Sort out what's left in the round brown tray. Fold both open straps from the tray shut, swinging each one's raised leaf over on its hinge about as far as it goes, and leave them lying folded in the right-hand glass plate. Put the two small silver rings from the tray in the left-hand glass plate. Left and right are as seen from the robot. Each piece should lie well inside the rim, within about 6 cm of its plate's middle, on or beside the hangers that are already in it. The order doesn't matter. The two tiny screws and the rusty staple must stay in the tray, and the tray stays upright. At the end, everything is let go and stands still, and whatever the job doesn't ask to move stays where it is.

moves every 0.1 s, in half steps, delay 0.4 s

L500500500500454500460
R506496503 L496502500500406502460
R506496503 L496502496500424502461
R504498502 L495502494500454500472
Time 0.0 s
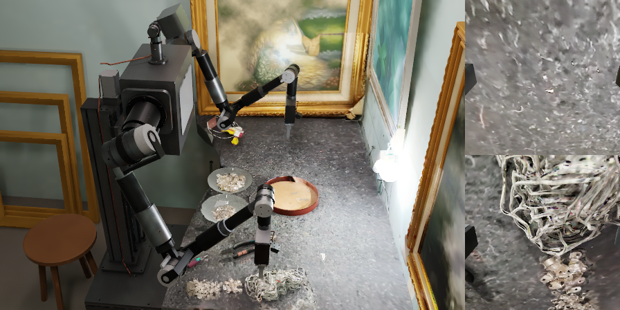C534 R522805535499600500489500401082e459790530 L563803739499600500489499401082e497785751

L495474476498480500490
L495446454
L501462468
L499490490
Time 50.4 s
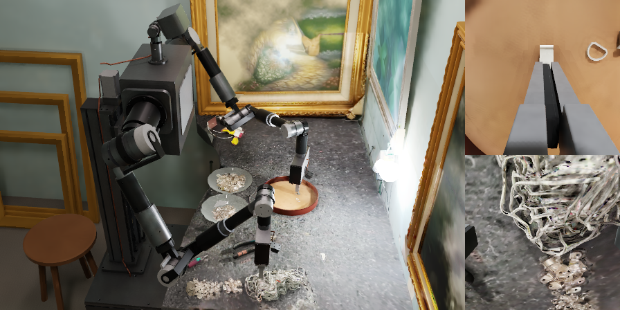C534 R522805535499600500489500401082e459790530 L564819649500600500468500405000e516767720

L500510500
L500512500
L500512500
L500508502e507496507
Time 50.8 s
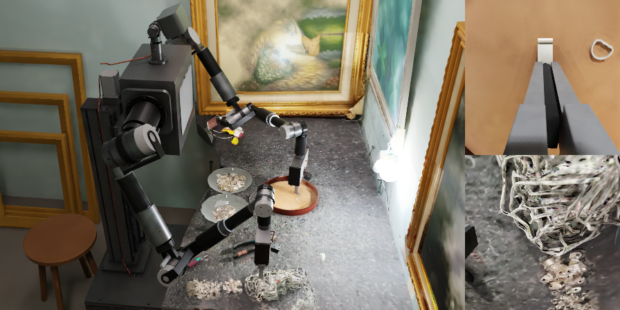C534 R522805535499600500489500401082e459790530 L564820650500600500468500405000e517767722

L500492502e511490507
L502480502
L504484498
L506492497
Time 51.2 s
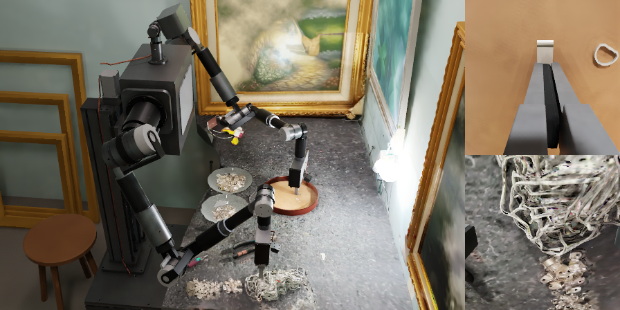C534 R522805535499600500489500401082e459790530 L564822649501600500468500405000e517767722

L506496497500502500518
L504498500500500500518
L504500500500500500507
hold
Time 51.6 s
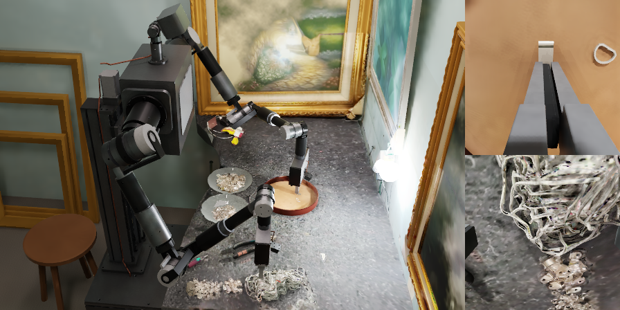C534 R522805535499600500489500401082e459790530 L565820650501600501468501405000e518766723

hold
hold
hold
L502500498
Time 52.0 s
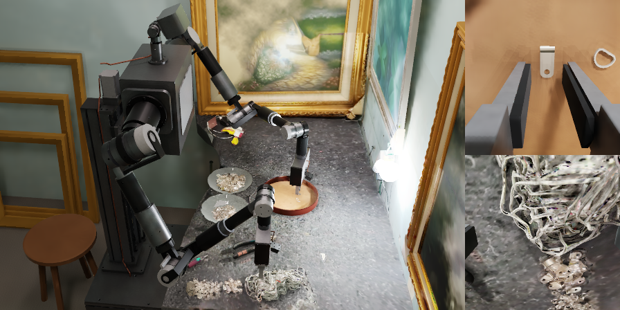C534 R522805535499600500489500401082e459790530 L565820650500600501468501405018e519765722

L504502498
L504502500
L504504500
L504504500
hold
L502502500
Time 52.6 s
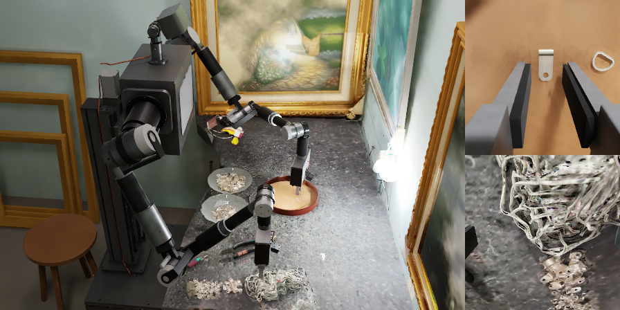C534 R522805535499600500489500401082e459790530 L566820649500600501468501405018e519765722

L502504500
L500504500
hold
L500504500
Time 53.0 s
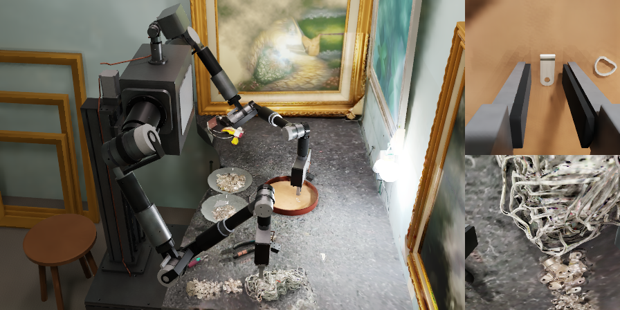C534 R522805535499600500489500401082e459790530 L566821649500600501468501405018e519764722

L500506500
L500506500
L500504500
L500504500
L500506500
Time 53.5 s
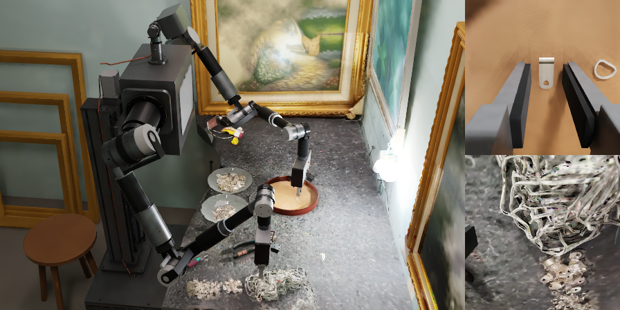C534 R522805535499600500489500401082e459790530 L566821649500600501468501405018e519765722

L500506500
L500500500
L500500500
hold
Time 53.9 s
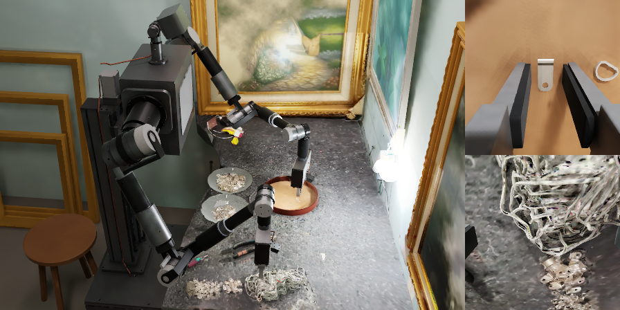C534 R522805535499600500489500401082e459790530 L566822649500600500468501405018e519765722

hold
L500500500
L500498500
L500498500500500500487
L500500500500500500487
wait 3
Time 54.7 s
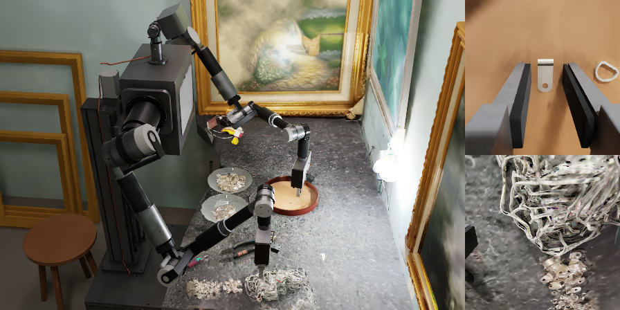C534 R522805535499600500489500401082e459790530 L566822649500600500468501405008e519765722

L500494500
L500490500
L500464500
L502440500
L475422489
L445412478
L435410473e504486481
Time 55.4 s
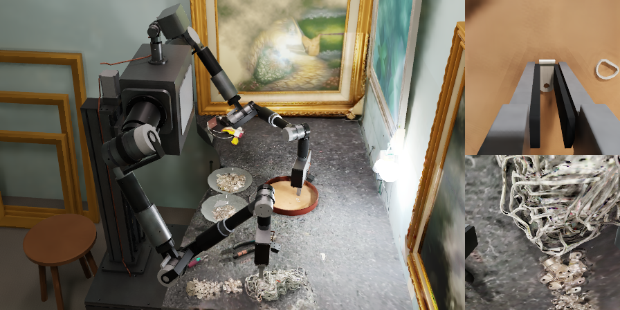C534 R522805535499600500489500401082e459790530 L566819650500600501468501405007e519764721

L433412475e508482479
L464448486
L491486493
hold
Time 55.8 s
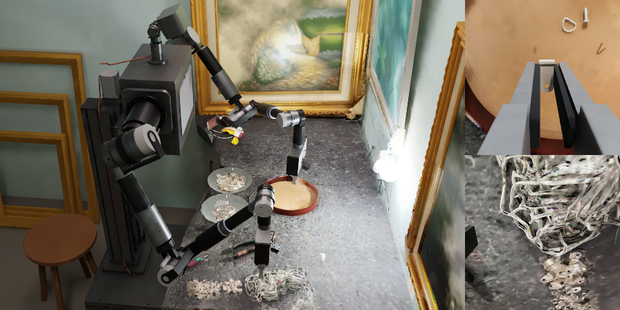C534 R522805535499600500489500401082e459790530 L557802646500600501469501405007e520762719

hold
L477516490498506500500e486516498
L416552469494524505500e451552493
L339584443487542509500e406590486
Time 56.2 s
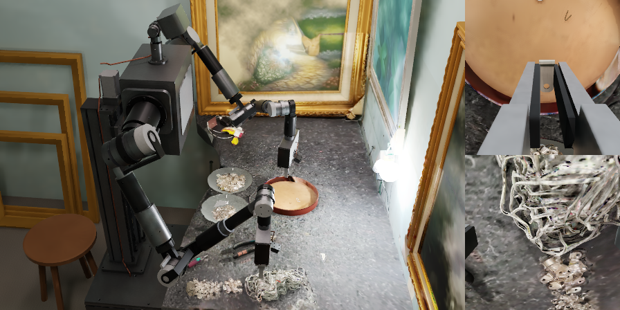C534 R522805535499600500489500401082e459790530 L552795644500600500468500405007e519762716

L281586429479550512500e367608482
L263564429475550515500e353600482
L288534440475542515500e366576484
L361510461481526510500e409544492
L442500484490510505500e462518498
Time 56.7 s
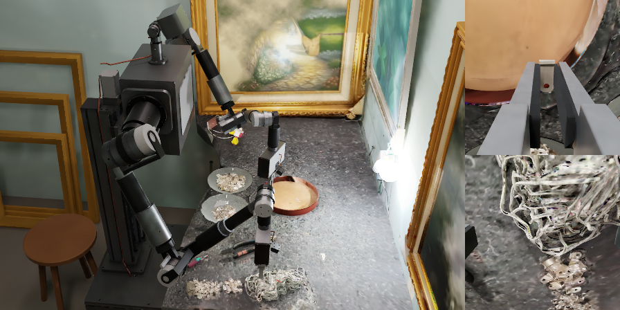C534 R522805535499600500489500401082e459790530 L523809634495600492444491417007e505774715

L488500497
hold
hold
hold
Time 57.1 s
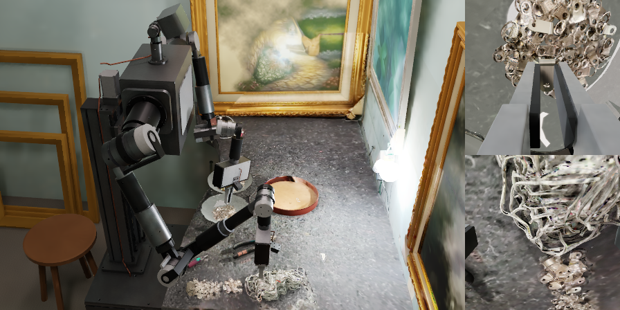C534 R522805535499600500489500401082e459790530 L493813625485597482430477433007e485786712

L500512500
L500524500
L500528502
L500530502
L500524502e476510499
L500514502e473508493
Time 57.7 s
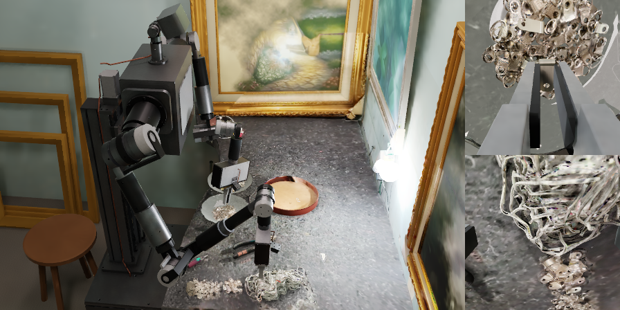C534 R522805535499600500489500401082e459790530 L493815625485597481430476433007e484787713

L498508498
L498504500500500500516
L498502502502500500516
L500500500500500500505
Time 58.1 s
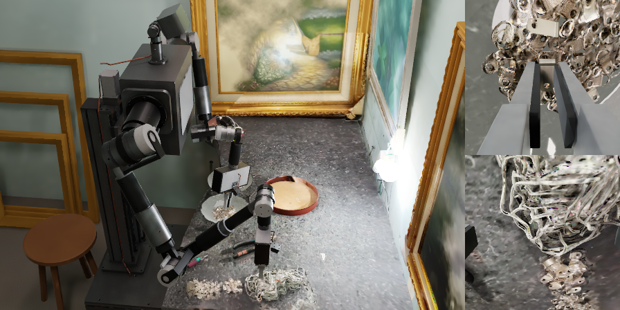C534 R522805535499600500489500401082e459790530 L493820625485597481430476433007e482789714

hold
hold
hold
L500474500
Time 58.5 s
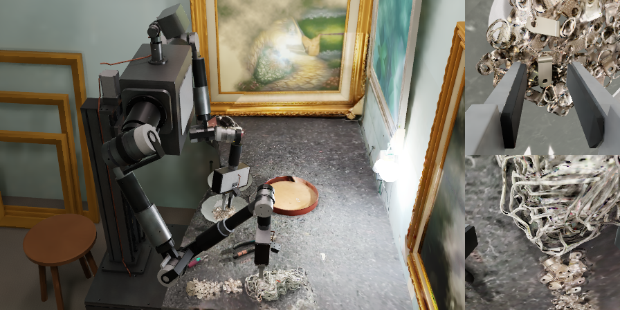C534 R522805535499600500489500401082e459790530 L493820625485597481430476433023e480789714

L500448500
L524434501
L547430507
L534456502
L512486499
hold
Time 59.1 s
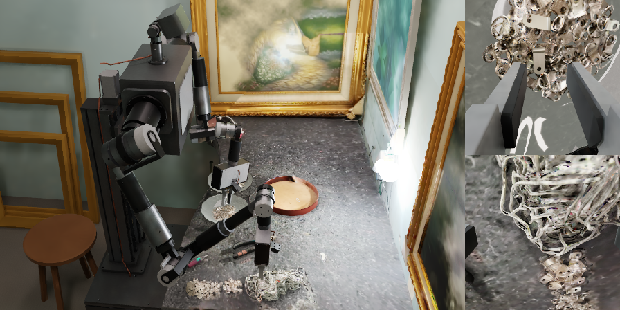C534 R522805535499600500489500401082e459790530 L494812626485597482429476433023e482787711

hold
L520504500502500498500e508496497
L575516502507500491500e530484495
L640526509513500487500e555468492
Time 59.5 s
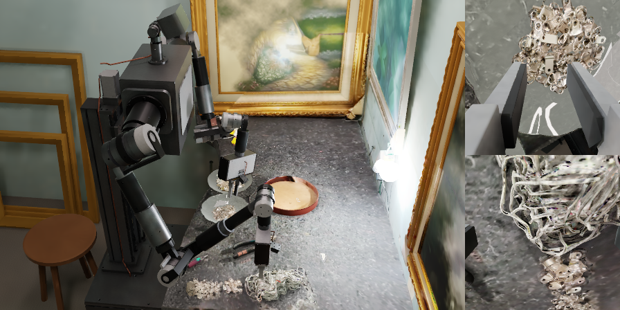C534 R522805535499600500489500401082e459790530 L499806626486597481430476433023e487784708

L685526522514500484500e573454490
L707520536516502484500e579442489
L702512548517502488500e579436487
L675502551515502492500e569438488
L634494546511504495500e553448490
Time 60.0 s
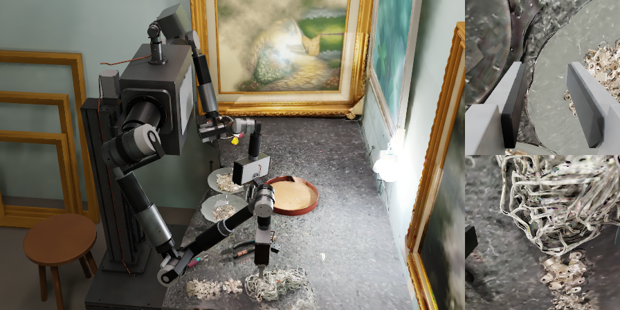C534 R522805535499600500489500401082e459790530 L525811629493599489427487433023e495778707

L580494530506502497500e532466495
L529496511e512488499
L504498502
hold
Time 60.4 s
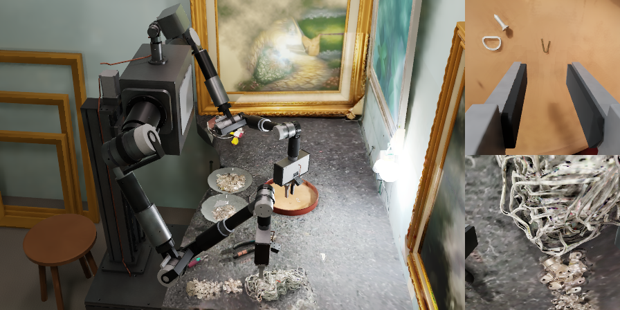C534 R522805535499600500489500401082e459790530 L561813639500600500424500435023e508768705

hold
hold
L498516500500512500500e499506508
L494546503500532500500e498514520
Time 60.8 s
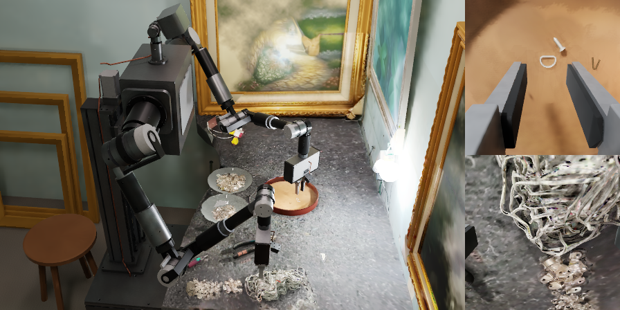C534 R522805535499600500489500401082e459790530 L565812640500600501425501434023e511765706

L491554507500536500500e497518525
L495530507500516500500e498510514
L498508502
hold
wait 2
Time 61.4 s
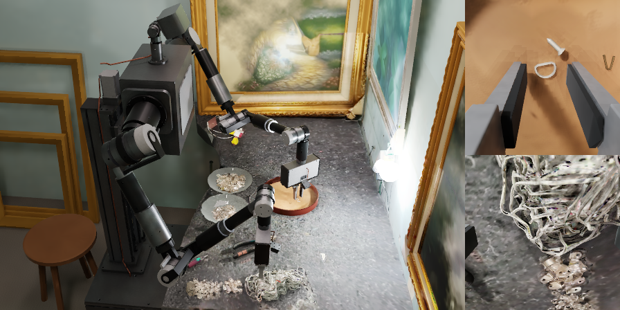C534 R522805535499600500489500401082e459790530 L564821641500600500414500450023e511767708

L502500500
L504502500
Le526486517
L500502500e531482525
L505502506
L502504502
L500506500e517488512
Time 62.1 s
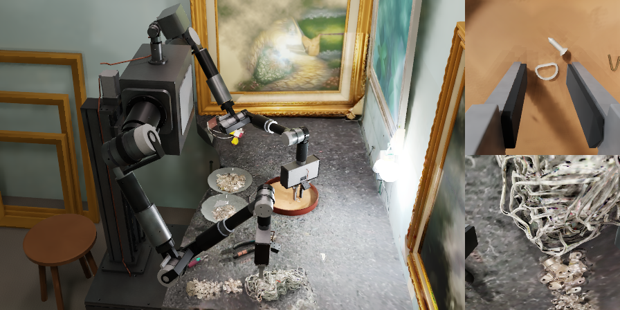C534 R522805535499600500489500401082e459790530 L564821640500600499414499449023e511767709

Le522484516
L504502504
L502504502
hold
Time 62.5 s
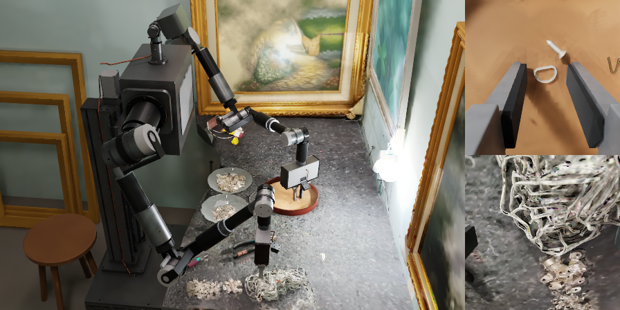C534 R522805535499600500489500401082e459790530 L564821640500600499414500449023e515765712

hold
L500504500e511490507
Le513488507
L500500500
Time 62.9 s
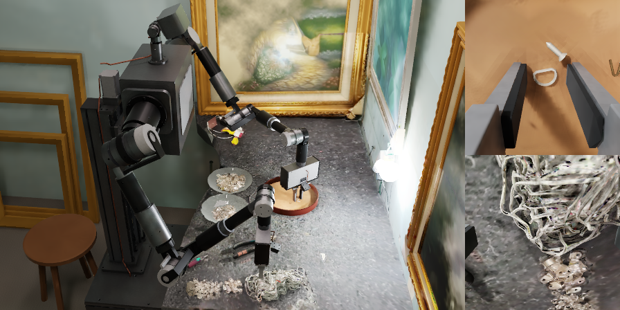C534 R522805535499600500489500401082e459790530 L564822641501600500414500450023e517764714

L500500500
hold
hold
L500500500500500500487
L500500500500500500487
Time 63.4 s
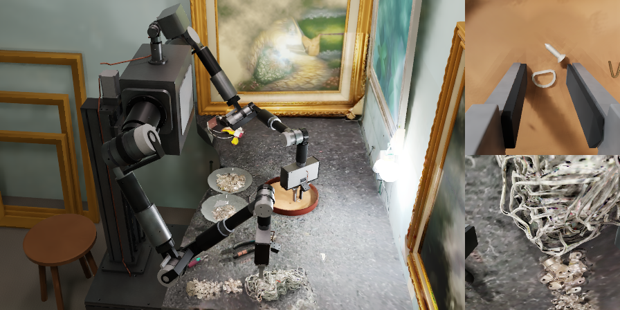C534 R522805535499600500489500401082e459790530 L564822640501600500414500450023e518763715

L500500500500500500495
hold
hold
hold
L500494500500500500506
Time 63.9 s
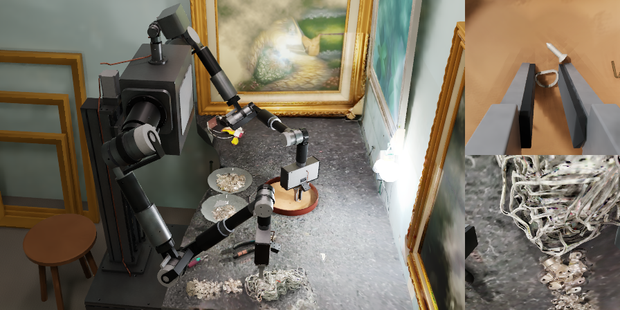C534 R522805535499600500489500401082e459790530 L564822640501600500414501450013e518763715

L500486500
L500460500
L502438500
L481430508
L458428517
L473462511e506502517
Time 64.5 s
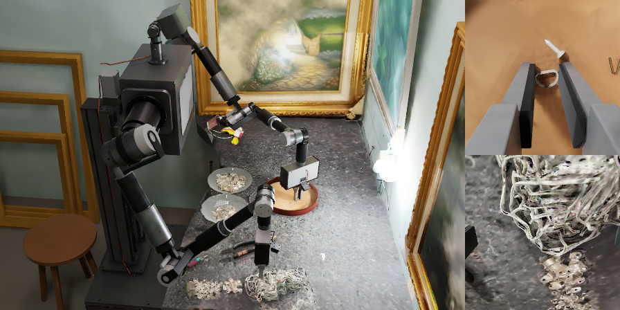C534 R522805535499600500489500401082e459790530 L564819641500600501414501450013e519762715

L494492503e507496511
hold
hold
hold
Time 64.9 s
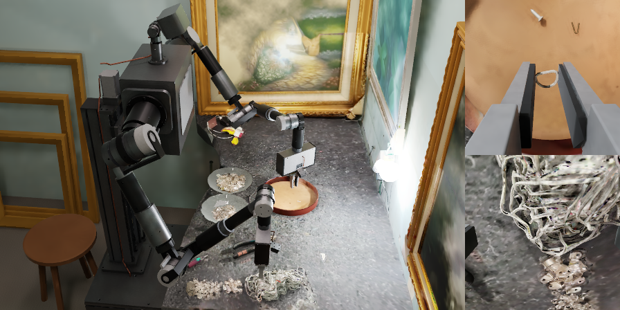C534 R522805535499600500489500401082e459790530 L559806642500600499414500450013e520761716

hold
L492502503e496506502
L467508510500500502500e485522508
L434516521503502506500e469542515
L403522533503502506500e452558523
L382524543503502508500e439570529
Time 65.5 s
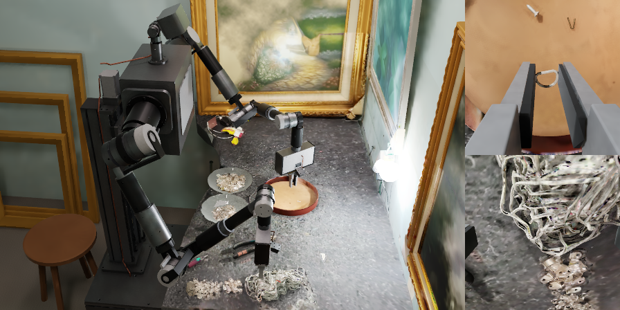C534 R522805535499600500489500401082e459790530 L558806643500600500414500450013e519763718

L369522550503502510500e427574532
L363514557501500510500e419572535
L366506561499500510500e415568535
L378502560499500508500e417558533
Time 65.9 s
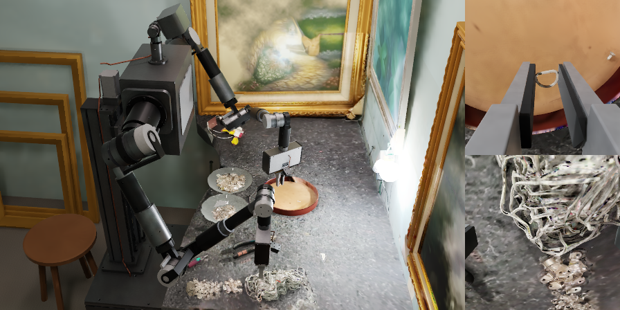C534 R522805535499600500489500401082e459790530 L540810650496600502413498450013e511772722

L395498554499500508500e427546530
L420496545499500508500e442532524
L453498527e466520516
L481500510e485508508
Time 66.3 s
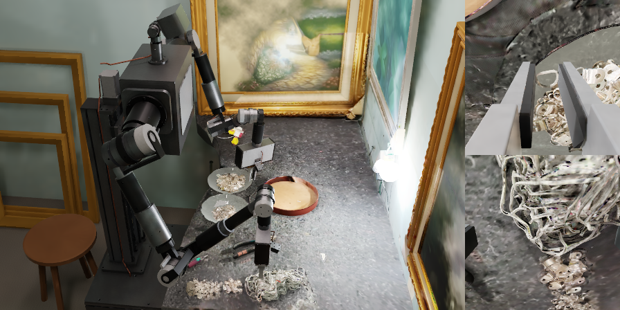C534 R522805535499600500489500401082e459790530 L512811662490599503414493450013e496785728

L496500502
hold
hold
hold
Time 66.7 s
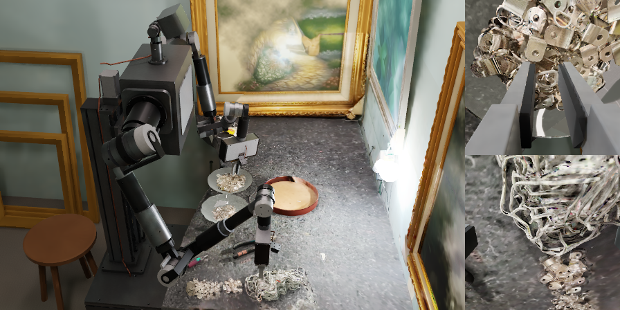C534 R522805535499600500489500401082e459790530 L501810668487599502414489450013e487791732

L500512498
L500524498498498500500
L500528500
L498528502e468512503
L498518502e467512492
L496510498
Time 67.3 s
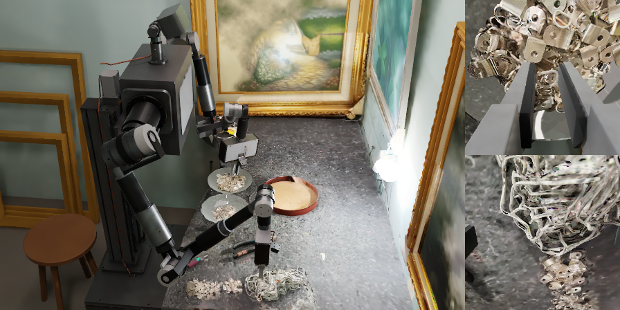C534 R522805535499600500489500401082e459790530 L501812668487599501414489449013e486791733

L500506500
L500504500500500500514
L500502500500500500506e489504493
Le489502493
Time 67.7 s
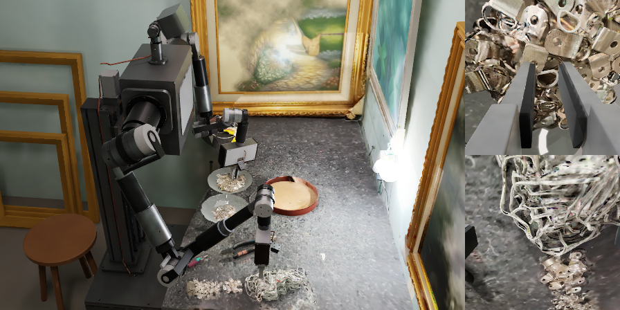C534 R522805535499600500489500401082e459790530 L501817668487599501414489449013e482793734

hold
hold
hold
hold
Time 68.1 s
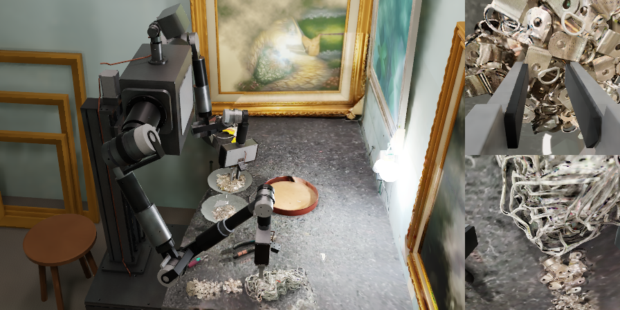C534 R522805535499600500489500401082e459790530 L501817668487599501414489449019e481793733

L500482500
L500464500
L519444512500500500540
L539432528500500500540
L550428535498498500538
L550428537498498500523
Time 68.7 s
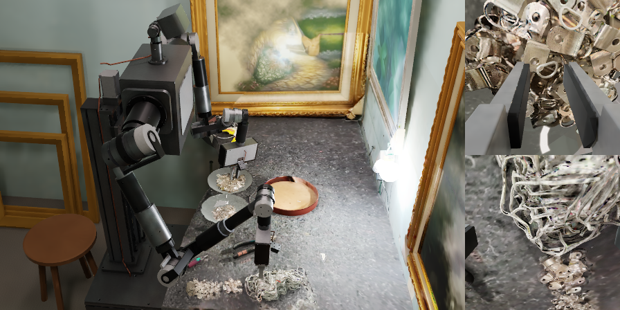C534 R522805535499600500489500401082e459790530 L501814669487599502414489449019e482793731

L530458519498500498506
L510488501
Le504498504
Le511498509
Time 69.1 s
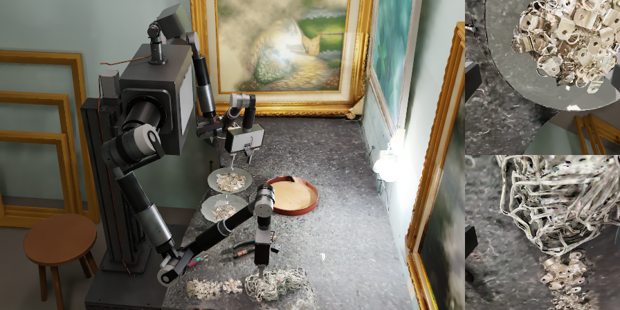C534 R522805535499600500489500401082e459790530 L510799676486599502415489449082e487790727

Le511496511
Le511496511
Le511496511
Le511496511
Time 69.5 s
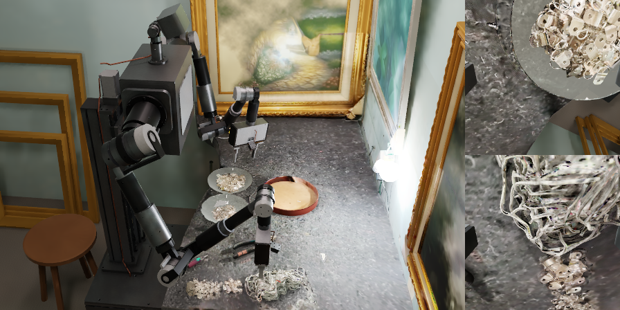C534 R522805535499600500489500401082e459790530 L511798676487599501415489449082e488789724

Le511496511
Le511496511
Le511496511
Le511496511
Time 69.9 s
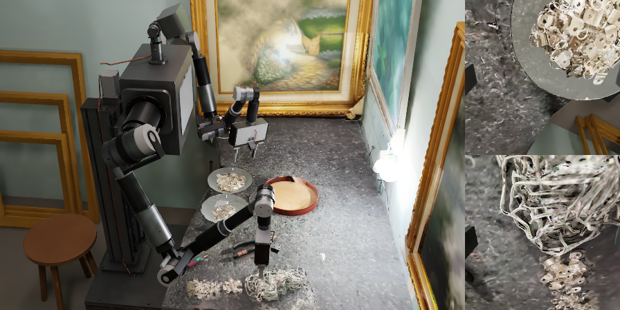C534 R522805535499600500489500401082e459790530 L511798676487599501415489449082e488789724

Le511496511
Le511496511
Le513496511
Le511496511
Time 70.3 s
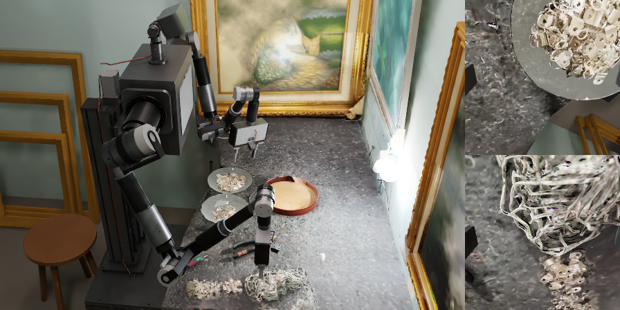C534 R522805535499600500489500401082e459790530 L511798676487599501415489449082e488789724

done
